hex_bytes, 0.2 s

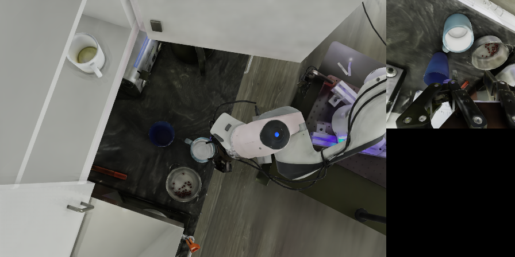R 64 1233 77, -39 92 -2, 12 2 -99, 46. Camera 1462, 1 99 12, 100 -1 0

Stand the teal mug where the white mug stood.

88A85A8BF7EC8587CA7B2
